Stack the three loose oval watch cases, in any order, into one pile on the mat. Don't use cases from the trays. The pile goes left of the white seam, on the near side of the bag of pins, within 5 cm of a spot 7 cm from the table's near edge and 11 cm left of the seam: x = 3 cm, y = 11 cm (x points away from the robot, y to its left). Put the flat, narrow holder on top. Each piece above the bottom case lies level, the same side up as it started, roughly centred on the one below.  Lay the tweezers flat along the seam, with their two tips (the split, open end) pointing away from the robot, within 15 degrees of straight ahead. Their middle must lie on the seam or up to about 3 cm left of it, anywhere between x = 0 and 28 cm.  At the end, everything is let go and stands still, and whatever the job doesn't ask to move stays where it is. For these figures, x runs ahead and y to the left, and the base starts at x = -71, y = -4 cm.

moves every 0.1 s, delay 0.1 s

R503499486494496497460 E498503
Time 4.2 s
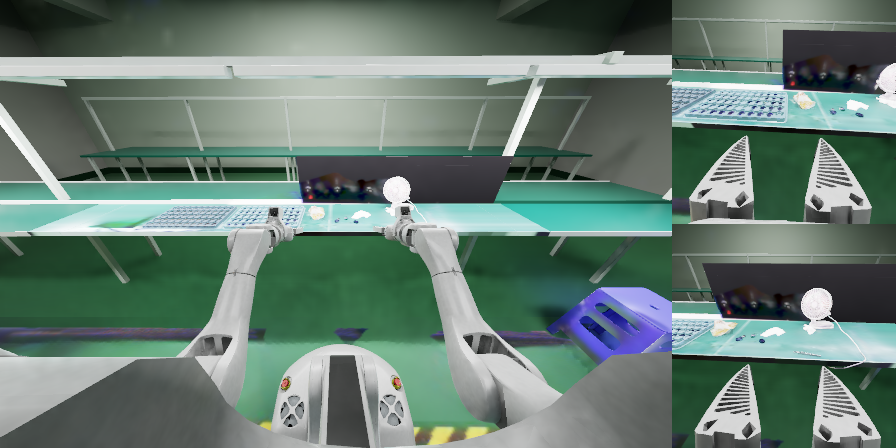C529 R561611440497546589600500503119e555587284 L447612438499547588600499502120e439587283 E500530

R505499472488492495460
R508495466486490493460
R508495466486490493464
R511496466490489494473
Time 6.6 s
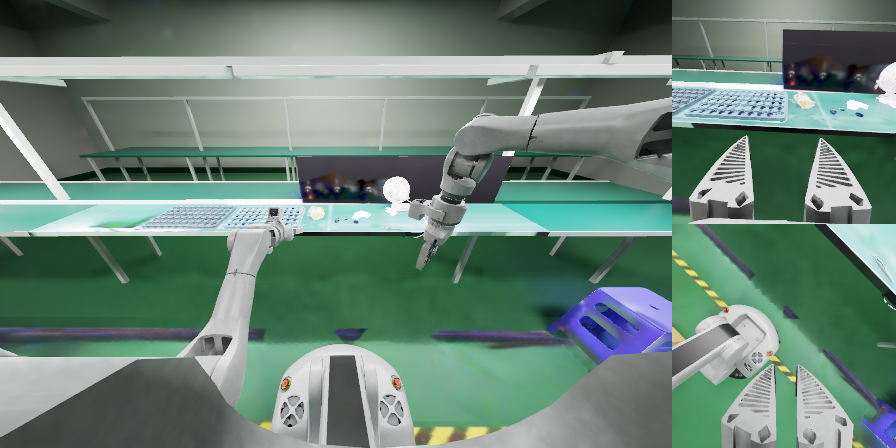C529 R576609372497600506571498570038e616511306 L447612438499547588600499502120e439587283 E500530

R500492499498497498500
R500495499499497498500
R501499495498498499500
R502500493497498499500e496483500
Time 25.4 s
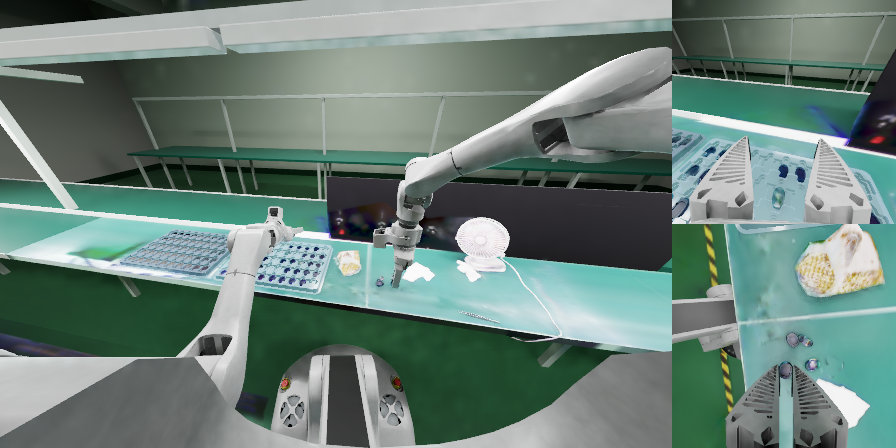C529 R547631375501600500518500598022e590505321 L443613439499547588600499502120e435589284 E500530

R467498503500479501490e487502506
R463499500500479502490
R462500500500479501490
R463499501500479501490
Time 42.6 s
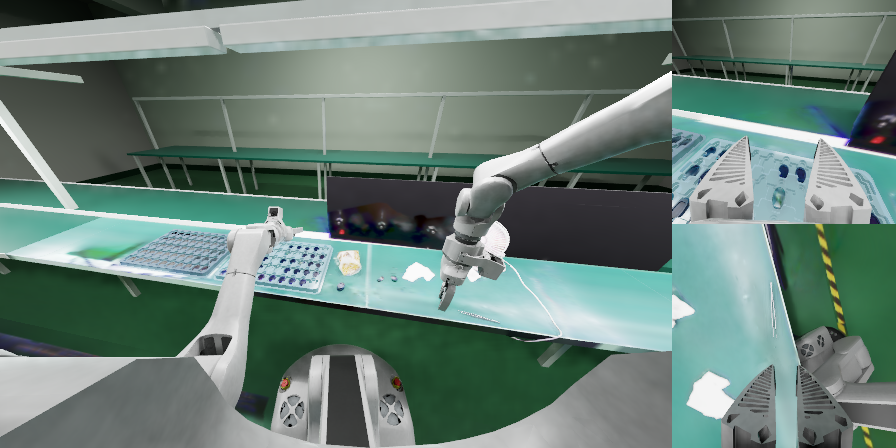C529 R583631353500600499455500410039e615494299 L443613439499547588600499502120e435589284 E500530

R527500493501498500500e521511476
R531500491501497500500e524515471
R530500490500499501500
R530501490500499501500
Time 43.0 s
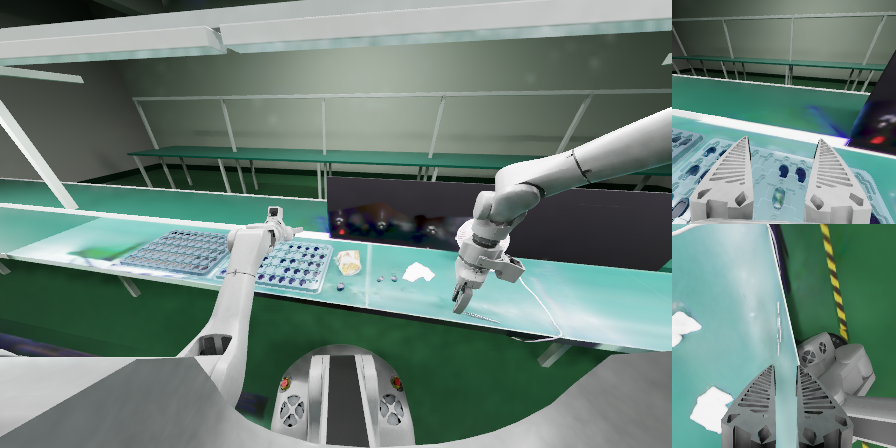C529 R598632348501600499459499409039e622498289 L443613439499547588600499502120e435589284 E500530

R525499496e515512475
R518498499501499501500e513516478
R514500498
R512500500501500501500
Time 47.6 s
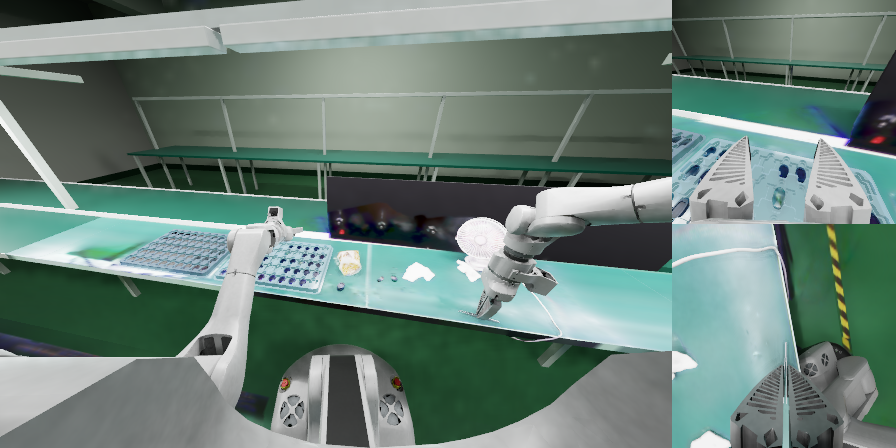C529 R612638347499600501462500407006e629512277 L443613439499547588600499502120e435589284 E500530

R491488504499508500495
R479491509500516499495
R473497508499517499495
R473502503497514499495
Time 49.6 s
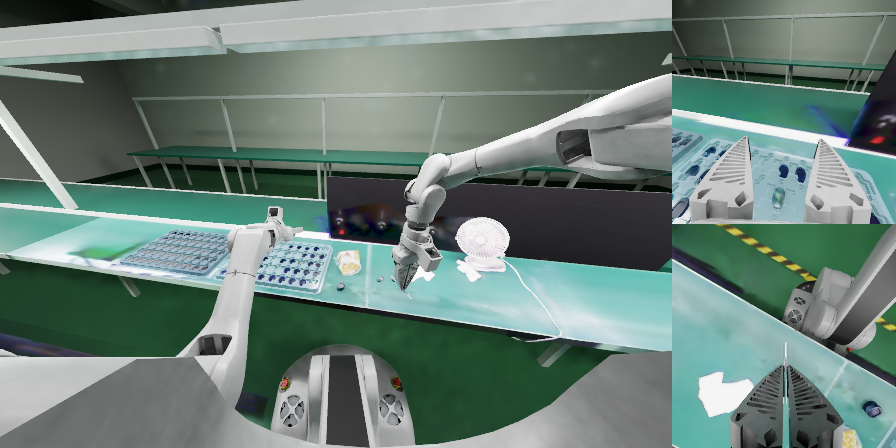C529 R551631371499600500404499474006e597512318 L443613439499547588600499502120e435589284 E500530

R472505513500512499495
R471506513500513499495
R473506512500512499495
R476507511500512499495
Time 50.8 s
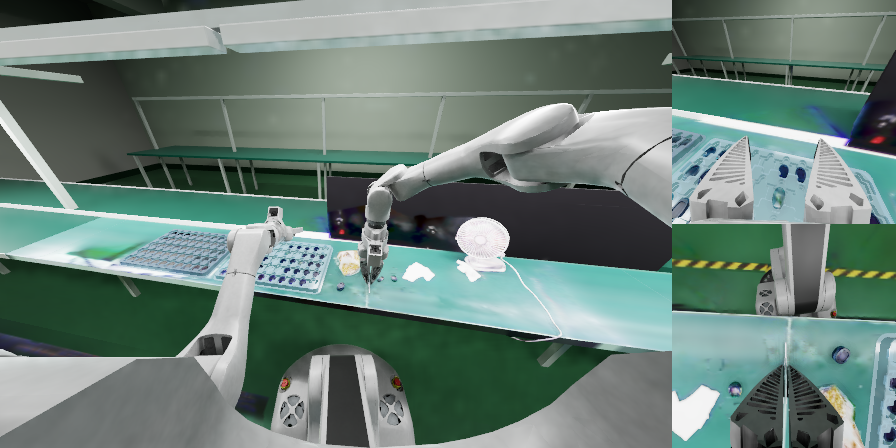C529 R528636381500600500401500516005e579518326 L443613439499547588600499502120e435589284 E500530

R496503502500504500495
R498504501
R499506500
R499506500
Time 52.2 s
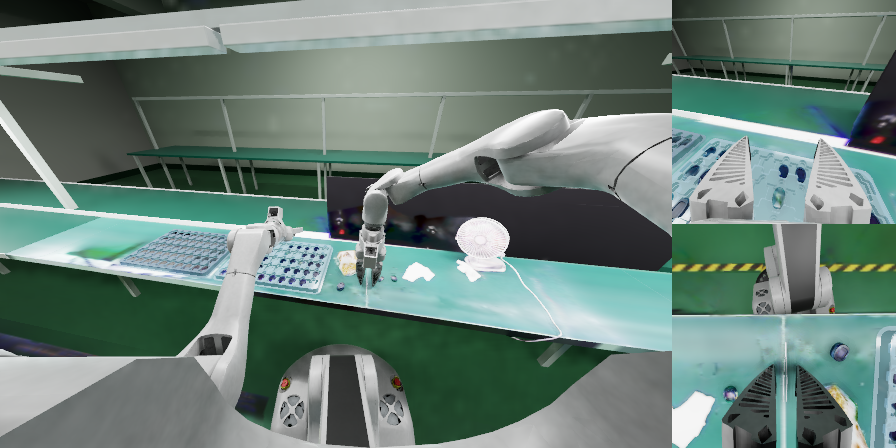C529 R527635381500600500402500519037e579519326 L443613439499547588600499502120e435589284 E500530

R517485504500495500500
R528490507500493500500
R534494509500492500500
R528497506500494500500
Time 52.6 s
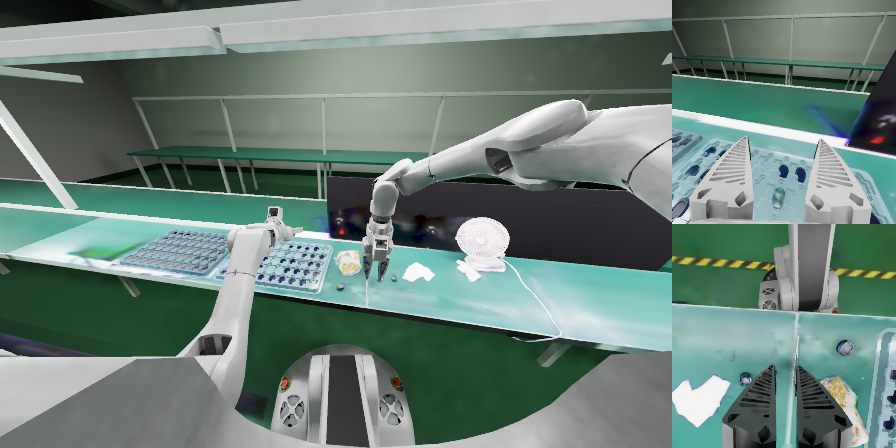C529 R536632384500600501401500510037e582517325 L443613439499547588600499502120e435589284 E500530

R526500504499495500500
R527502504499494500500
R525503503499495499500
R518503501499496500500
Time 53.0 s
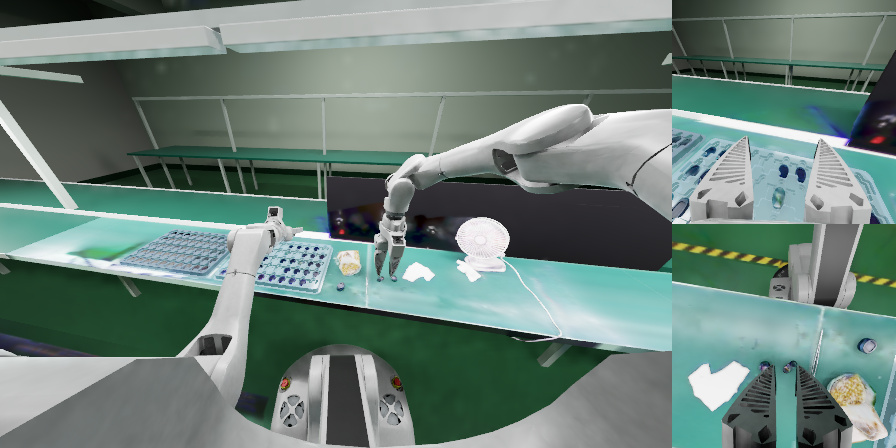C529 R546631387500600500400500503037e584519324 L443613439499547588600499502120e435589284 E500530

R514503501500496500500
R511503500
R508502500500498500500
R506502501
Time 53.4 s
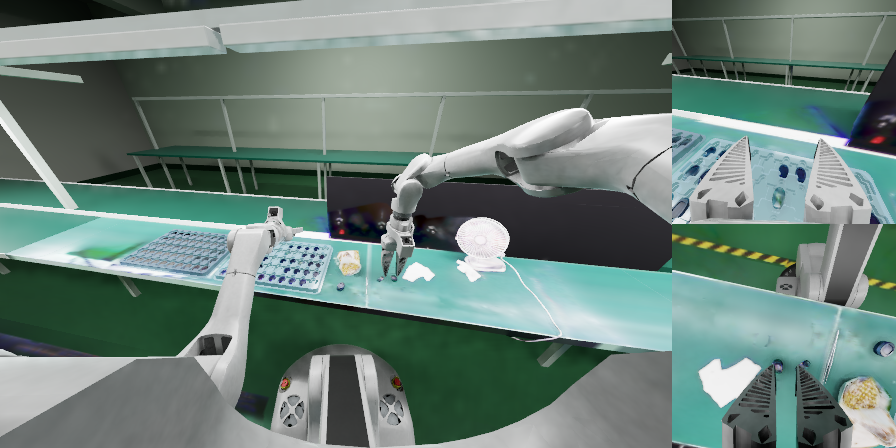C529 R551632388501600501400501498037e584520324 L443613439499547588600499502120e435589284 E500530

R505502501499498501500e499507500
R505502500
R504503498499498500500
R504503500
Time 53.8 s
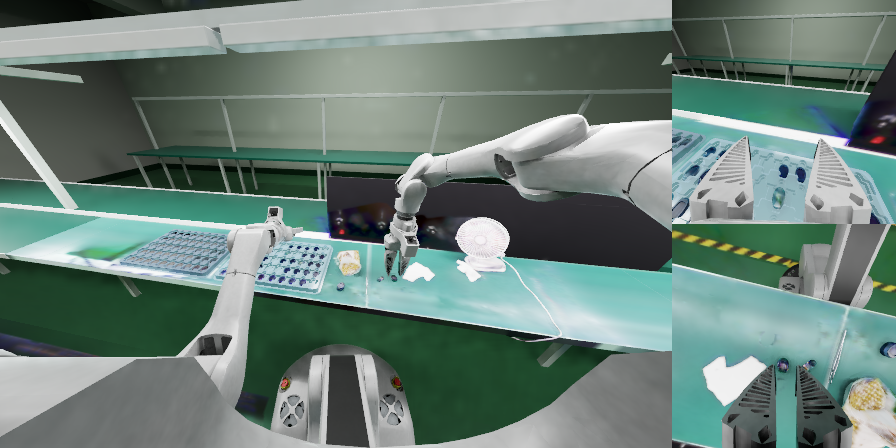C529 R554633388500600500400500496037e584522324 L443613439499547588600499502120e435589284 E500530

R502502500
hold
R498500499
R498500499
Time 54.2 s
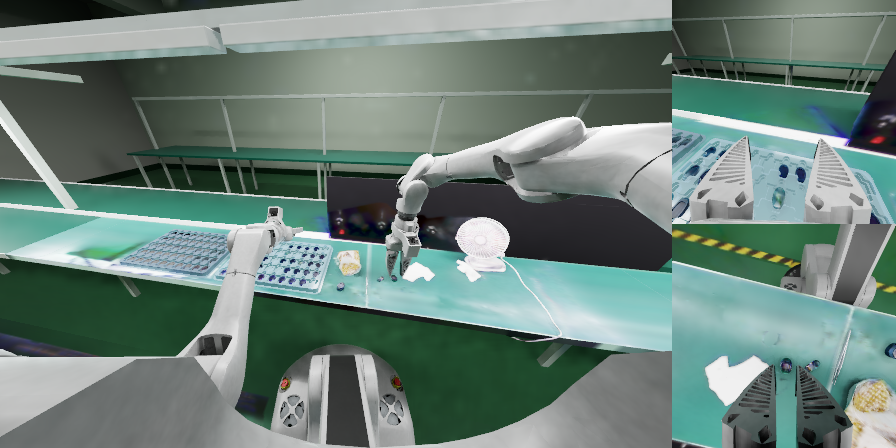C529 R554633388500600500400500495037e584523324 L443613439499547588600499502120e435589284 E500530

R498500499
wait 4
R500503501
R500507501
R501508500
R500508500
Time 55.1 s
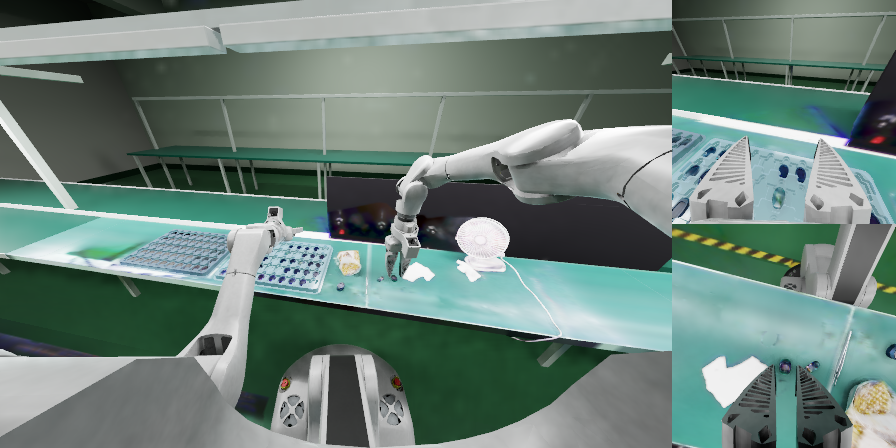C529 R554635388500600500400500495037e583524324 L443613439499547588600499502120e435589284 E500530

R500507502
R500505502
R500505501
R500506501
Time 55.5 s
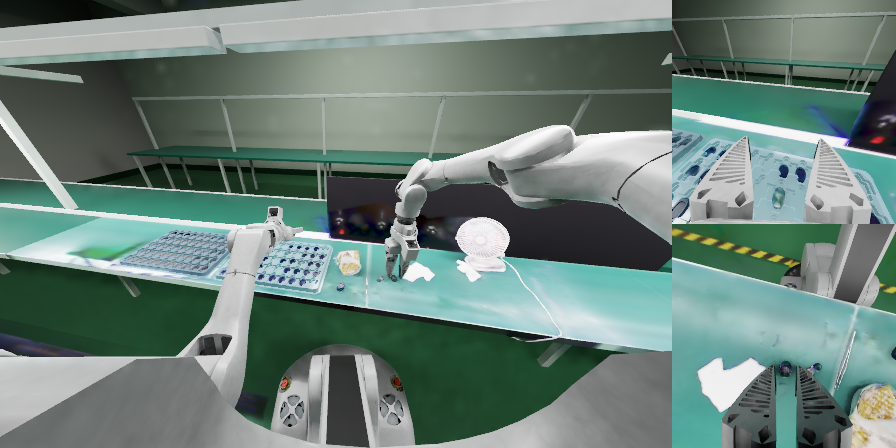C529 R554637388500600500400500495037e583525324 L443613439499547588600499502120e435589284 E500530

R500504502
R500502502
R500501502
R500501502
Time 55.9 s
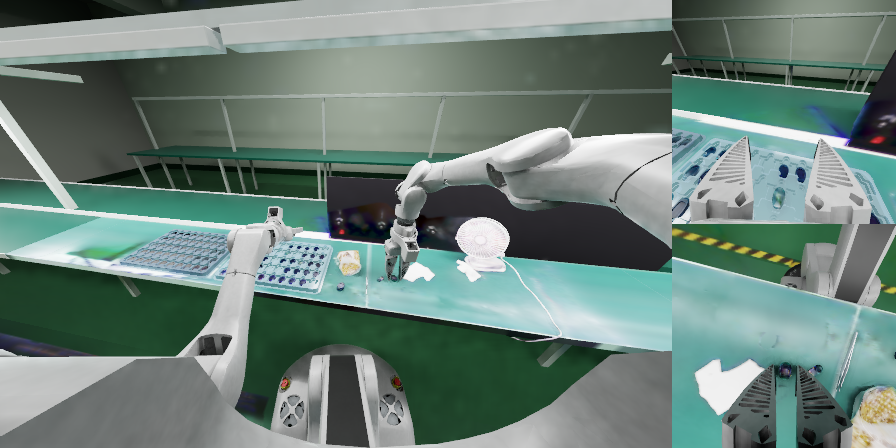C529 R554638388500600500400500495037e582526324 L443613439499547588600499502120e435589284 E500530

R500501502
R500500502
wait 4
R500500500501499500463
R500500500501499500463
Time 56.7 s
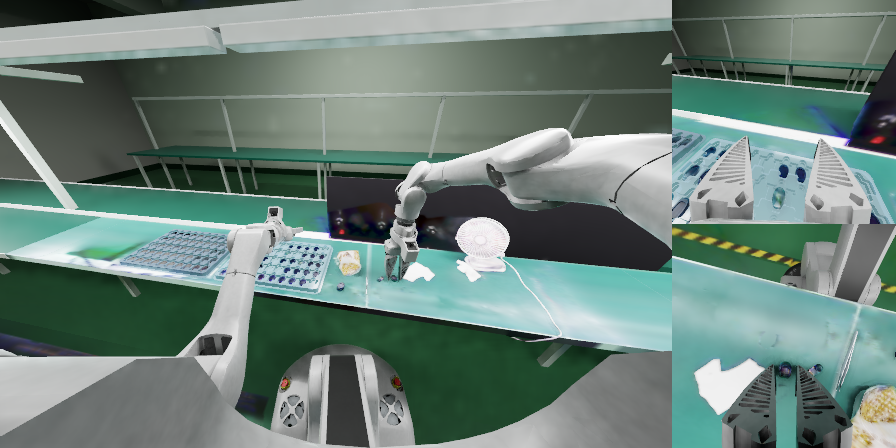C529 R554639388500600500400500494022e582526324 L443613439499547588600499502120e435589284 E500530

R501499501500500500478
R501499501500500500478
R499495498499500500478
R499489498
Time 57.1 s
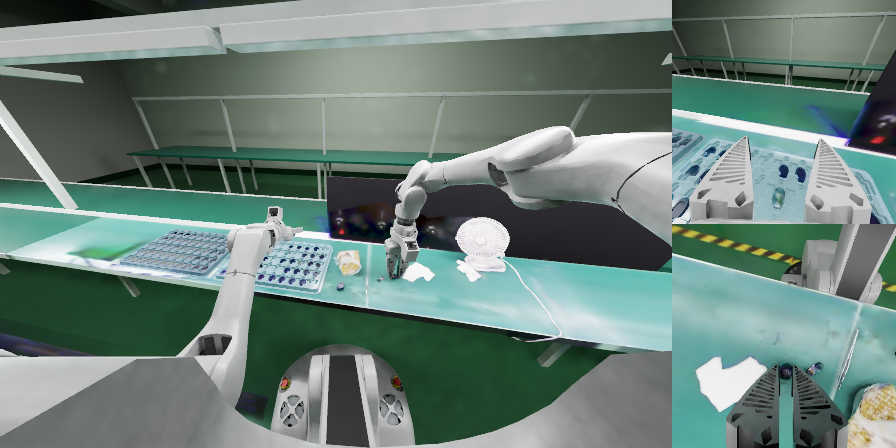C529 R554638389500600500400500495022e583524324 L443613439499547588600499502120e435589284 E500530

R491483498500505500490
R481483496500509500490
R476487496501512499490
R472490496501514499490
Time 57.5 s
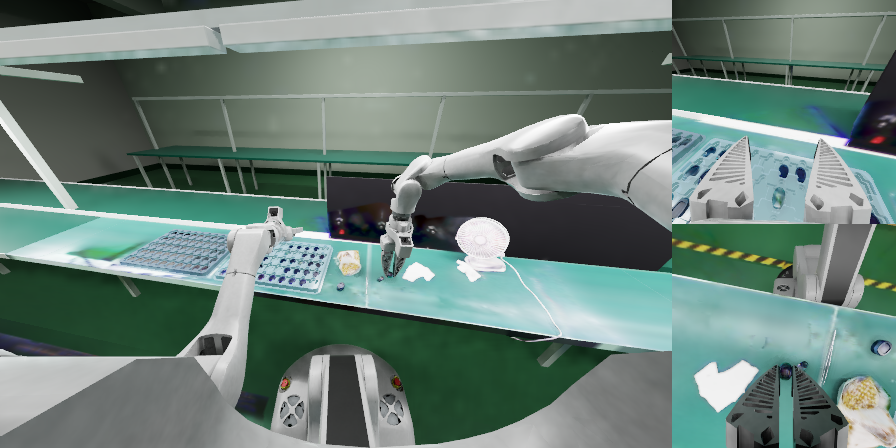C529 R546632387499600500400499506022e584520324 L443613439499547588600499502120e435589284 E500530

R474492496501513499490
R474495495500512499490
R470496494500513499490
R471497494501512499490
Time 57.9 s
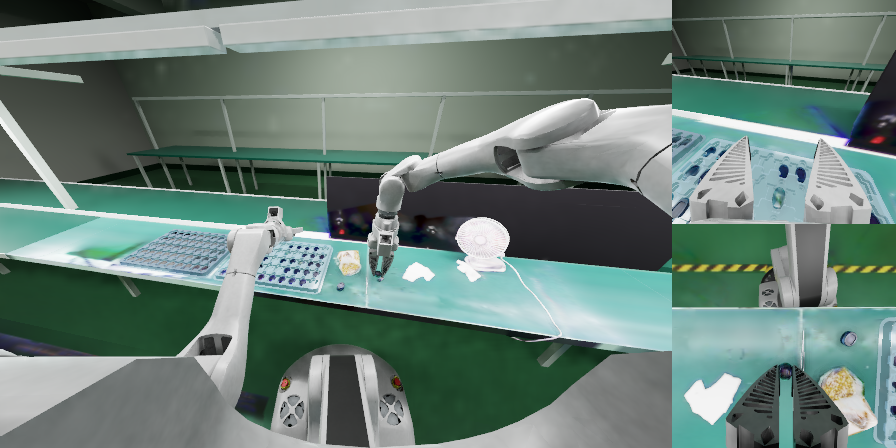C529 R534630384500600500403500525022e583517325 L443613439499547588600499502120e435589284 E500530

R468497495501512500490
R466497494500514500490
R468498494500513500490
R469499494500512499490
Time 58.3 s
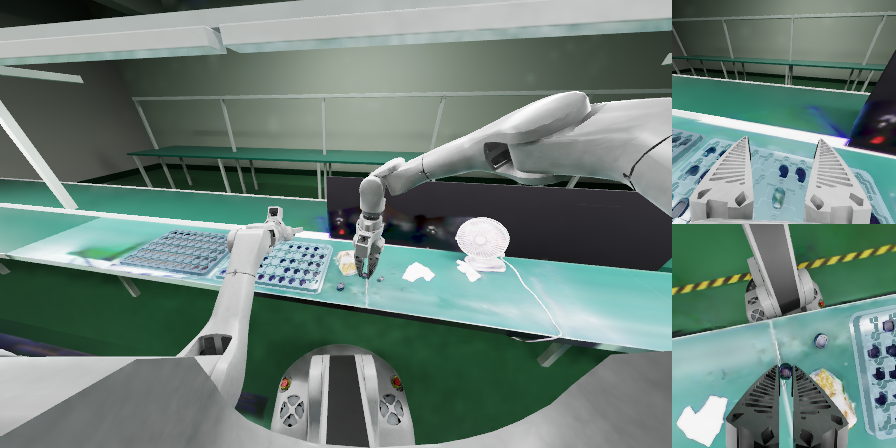C529 R521629381499600500409499542022e578515326 L443613439499547588600499502120e435589284 E500530

R471500494500511499490
R473501494500510500490
R481502494500508500490
R485503495500506499490
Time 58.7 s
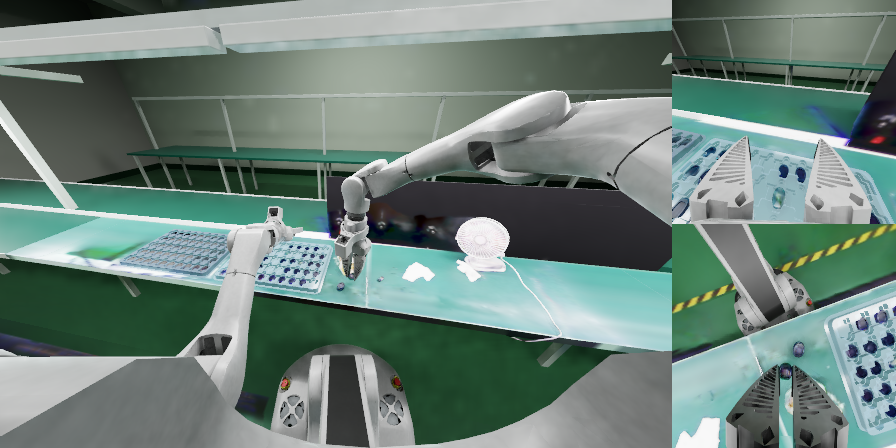C529 R510629380500600501417499555022e572515327 L443613439499547588600499502120e435589284 E500530

R486503495499505499490e487496502
R488502495499505500490e488495502
R494501500501504499490
R496501501501503499490
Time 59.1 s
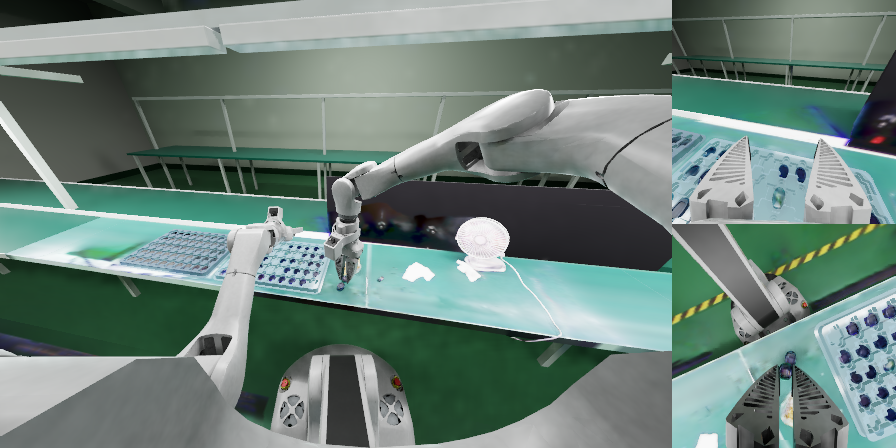C529 R505629378500600500420500560022e568514328 L443613439499547588600499502120e435589284 E500530

R496502499500503499490
R495502499
R495502498500503500490
R494501498500503500490
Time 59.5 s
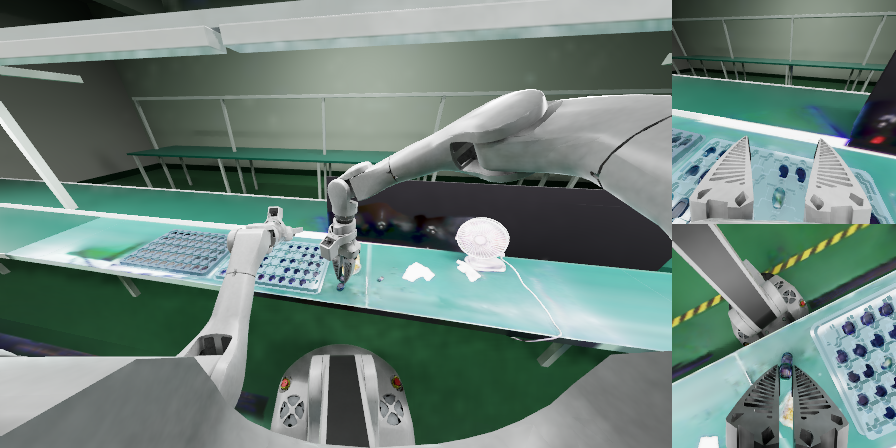C529 R503630378500600501422500563022e566514328 L443613439499547588600499502120e435589284 E500530

R496501498
R498501499
hold
hold
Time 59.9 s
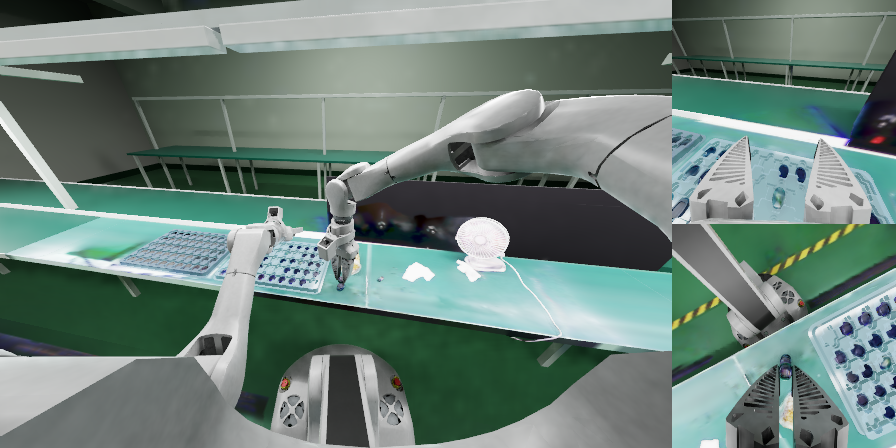C529 R502630378500600501423500563022e565515328 L443613439499547588600499502120e435589284 E500530

R499503499499500500507
R499505498
R499507497
R499507498
R500507499
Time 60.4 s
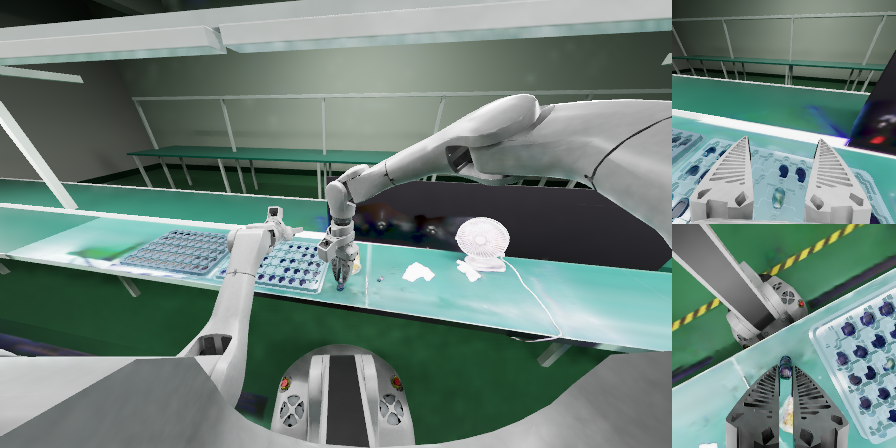C529 R502632377500600500423500564022e565516328 L443613439499547588600499502120e435589284 E500530

R501506500
R501506500
R502505500e498497500
R502503500e499495500
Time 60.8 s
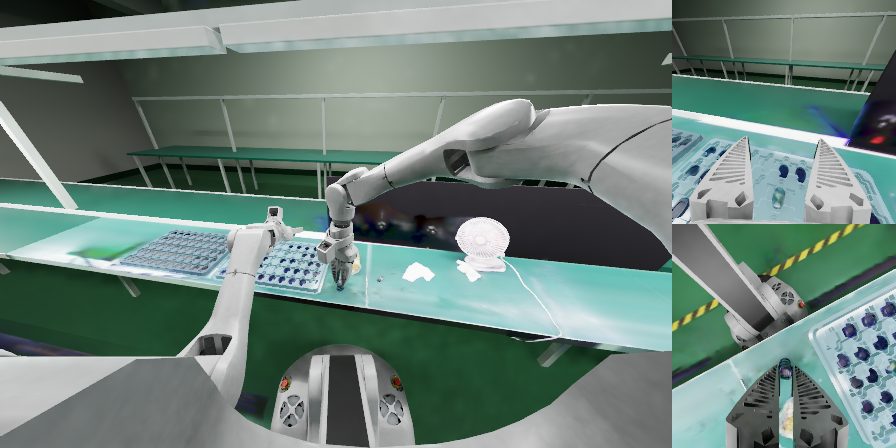C529 R502634377500600500423500564022e564517328 L443613439499547588600499502120e435589284 E500530

R501500501
R502500501
R503500501
R503500501
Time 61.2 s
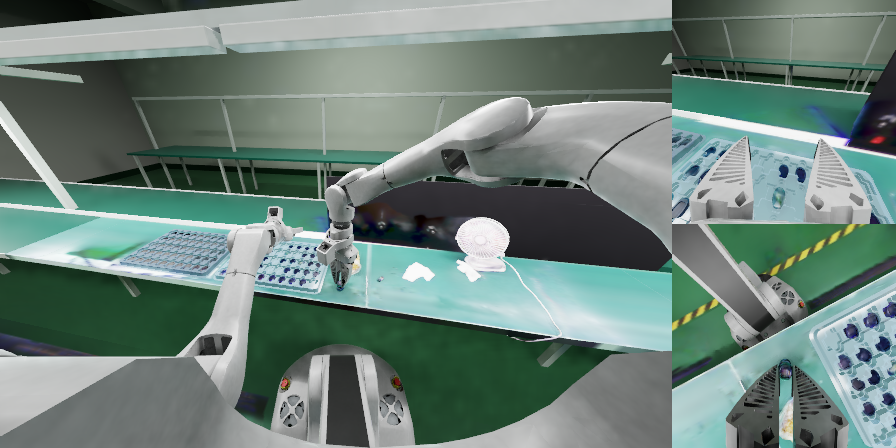C529 R502634377500600500423500563022e564516328 L443613439499547588600499502120e435589284 E500530

hold
hold
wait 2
R500500500500501500514
R500500500500501500509
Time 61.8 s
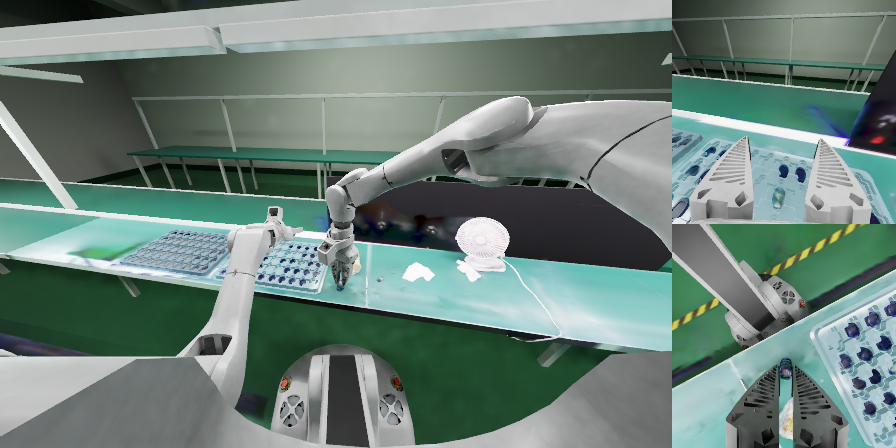C529 R502634377500600500423500563029e564515328 L443613439499547588600499502120e435589284 E500530

R500493501
R500485500
R511484503500502500500
R520487506501504501500
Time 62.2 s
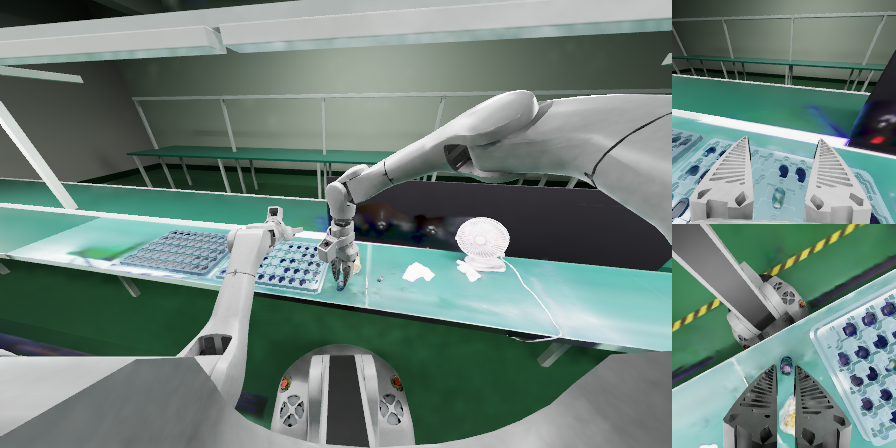C529 R503630377500600500423500564032e566513328 L443613439499547588600499502120e435589284 E500530

R529491509500505500500
R535495511500506500500
R530497509500505500500
R529499508500505500500
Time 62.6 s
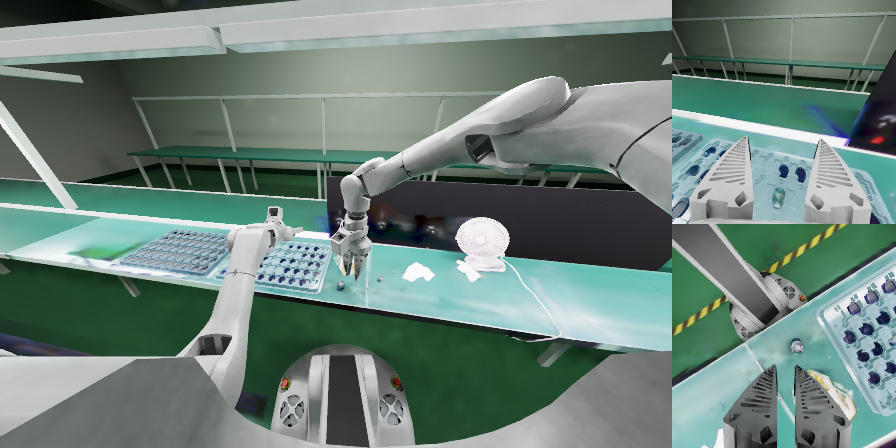C529 R516628381500600500428500570032e573511327 L443613439499547588600499502120e435589284 E500530

R532501509500505500500
R530502508500505500500
R528504509500505500500
R527505509501504500500
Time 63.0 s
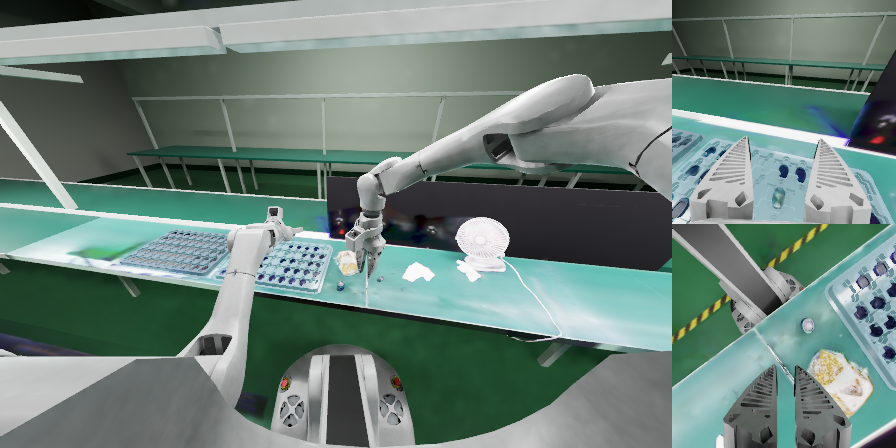C529 R529628385500600500434500575032e580511325 L443613439499547588600499502120e435589284 E500530

R525506507500504500500
R519505504
R516507503500502500500
R514508501
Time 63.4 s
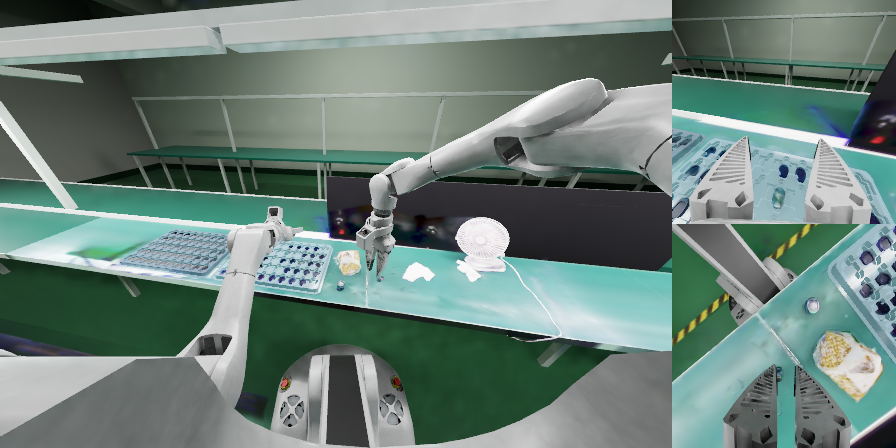C529 R535630387500600500437500577032e583512324 L443613439499547588600499502120e435589284 E500530

R511507501500502500500
R508507501
R507506501
R506506501500501500500
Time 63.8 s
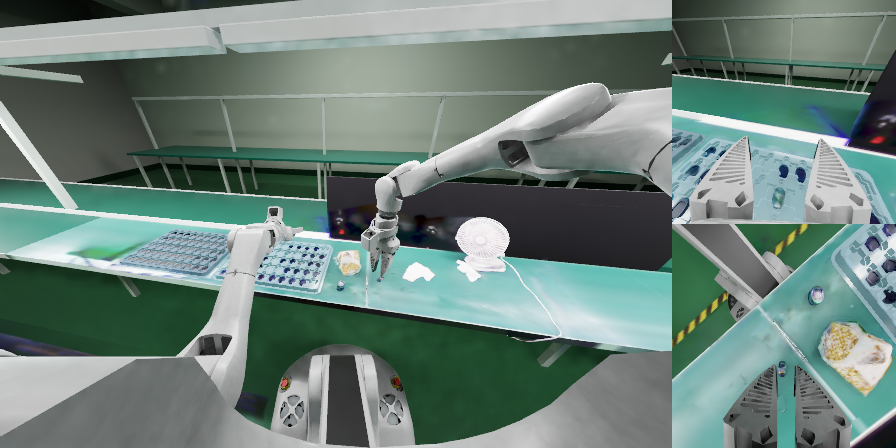C529 R539632388500600501438499579032e585513324 L443613439499547588600499502120e435589284 E500530

R506505501
R507505501
R506505501500501500500
R504504500
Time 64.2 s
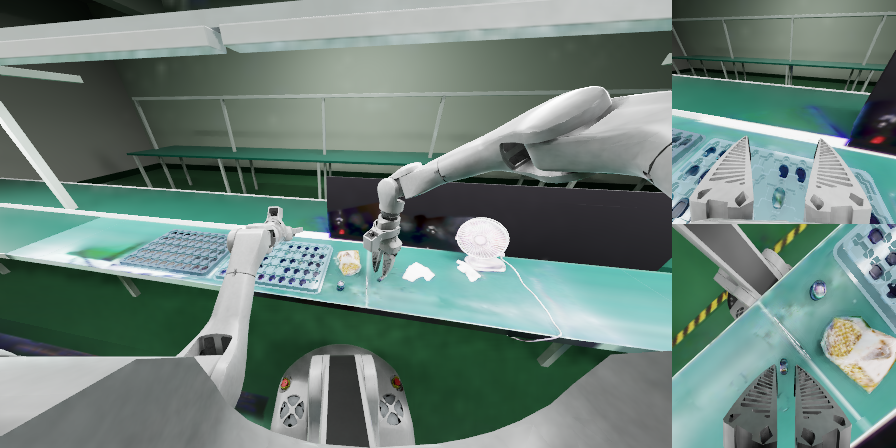C529 R540633389500600501439499579032e586513324 L443613439499547588600499502120e435589284 E500530

R502503500e497498501
R501502500e496498501
R498498501
R498499500
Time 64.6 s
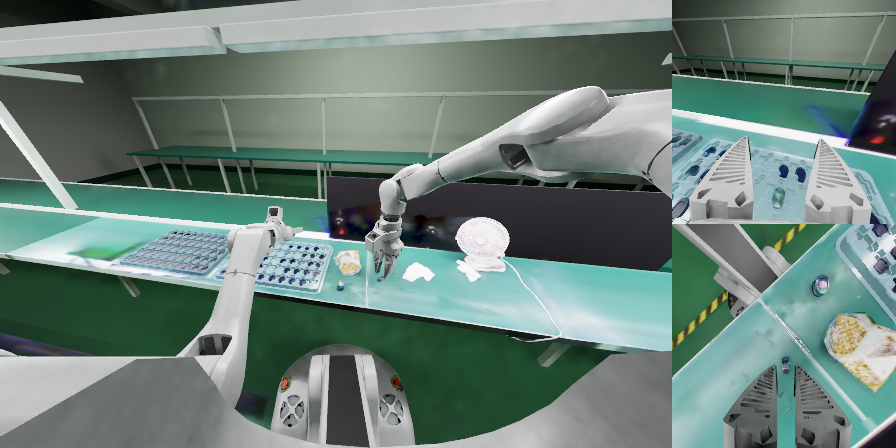C529 R542633389500600501440500580032e586513324 L443613439499547588600499502120e435589284 E500530

R498500500
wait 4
R499503500499497500500
R499506499499495500500
R500509498500496499500
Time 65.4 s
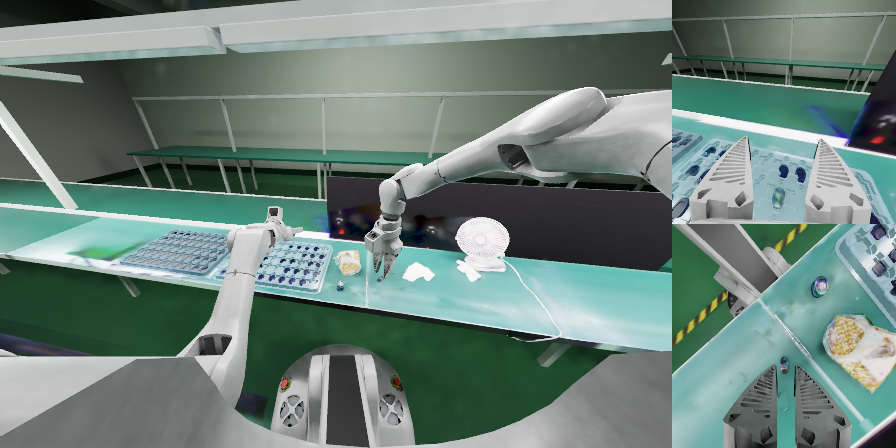C529 R541634389499600500437500578032e585514324 L443613439499547588600499502120e435589284 E500530

R500509498
R501509498
R503508499
R504507500
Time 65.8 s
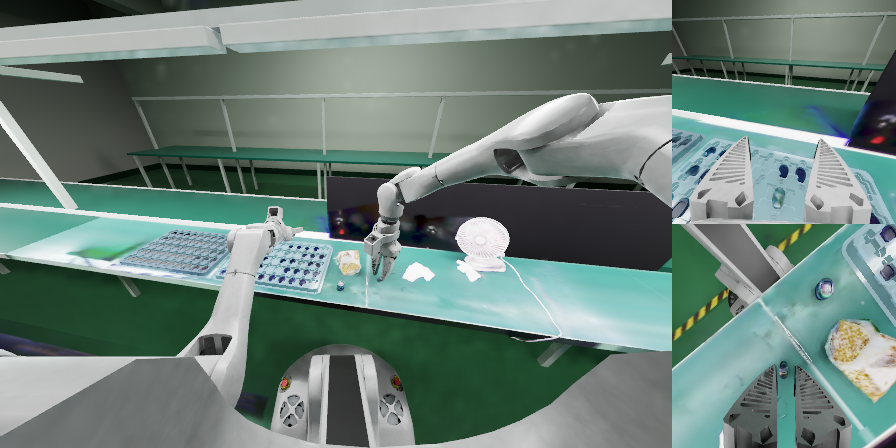C529 R540637388499600500436499577032e585515324 L443613439499547588600499502120e435589284 E500530

R504508500
R504506500
R505504500
R505503500
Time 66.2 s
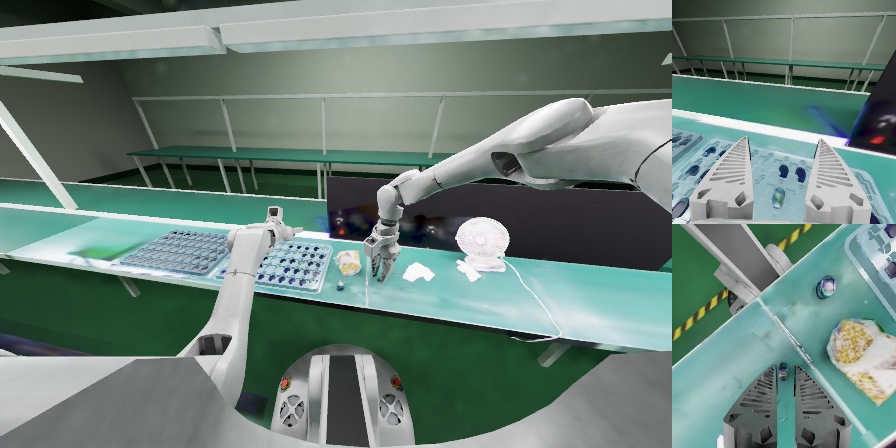C529 R540638388499600500436499577032e584516324 L443613439499547588600499502120e435589284 E500530

R504503500
R504502500
R504502500
R503501500
hold
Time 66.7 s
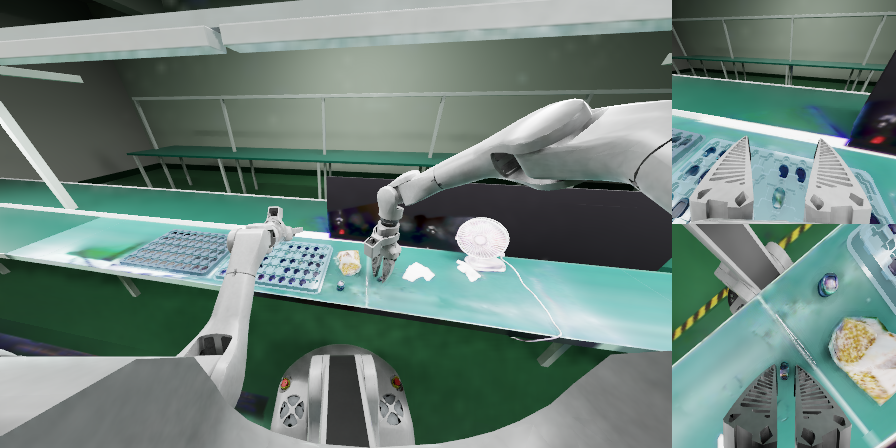C529 R541638388500600500436500577032e584516324 L443613439499547588600499502120e435589284 E500530

hold
hold
R500500499500500500468
R500500499500500500468
R500500500500500500489
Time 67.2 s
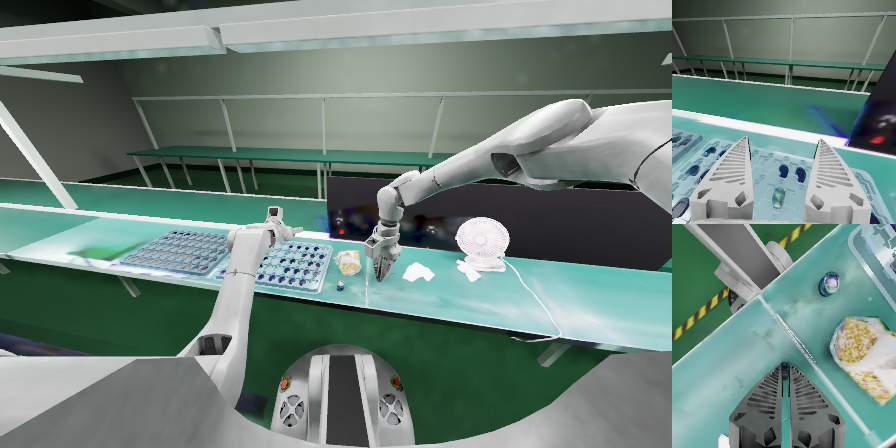C529 R541639388500600500436500577011e584516324 L443613439499547588600499502120e435589284 E500530

R500499501500500500489
R500493501500500500489
R500487500
R491481498500499500490
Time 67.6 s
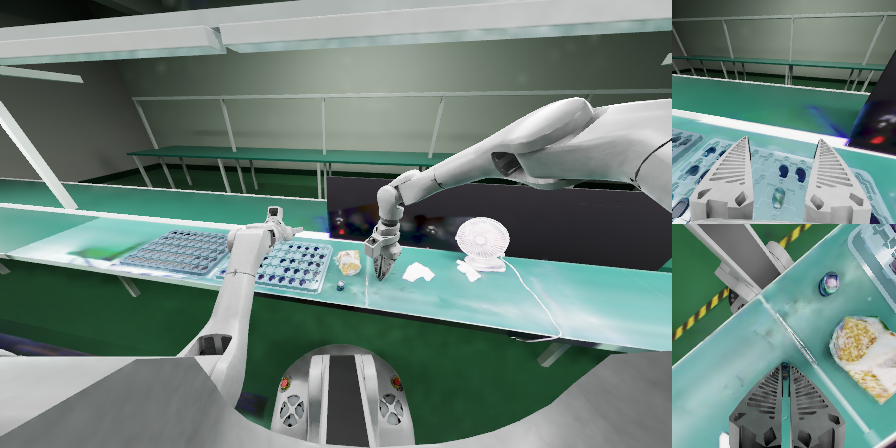C529 R541637388501600500436500577011e584515324 L443613439499547588600499502120e435589284 E500530

R482478496500497501490
R471480493500496501490
R464483492500495501490
R466487492499496501490
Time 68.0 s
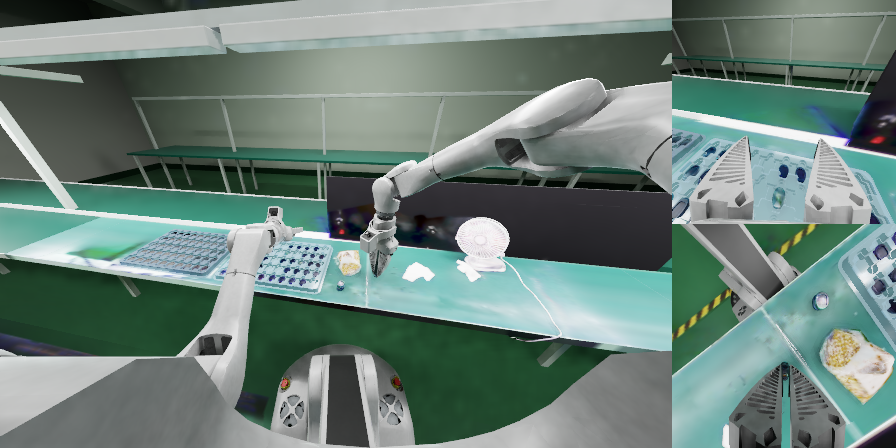C529 R532630385501600500432500573011e581510325 L443613439499547588600499502120e435589284 E500530

R465491491499496501490
R462493491500496500490
R465494490500496500490
R466496490500496501490
